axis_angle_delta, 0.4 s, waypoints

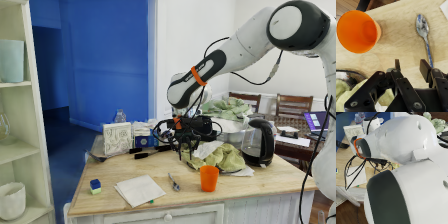R 532 -199 109, -15 5 -99, 87 48 -11, 39. Camera 118 556 507, 54 -81 -23, -83 -56 2

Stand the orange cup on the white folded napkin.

position: -5.7 1.1 0.4; rotation: -0.58 -0.27 -0.77 7.4; gripper: 4.6
